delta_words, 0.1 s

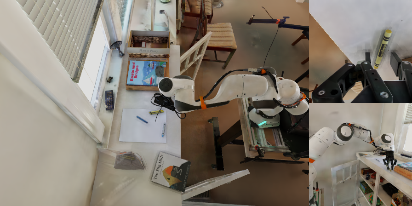R 123 1010 588, 19 90 38, -89 -1 46, 37. Camera 1024, 0 89 46, 100 -1 0

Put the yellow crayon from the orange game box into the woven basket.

R right 1 away 1 tipaway 0 close 4
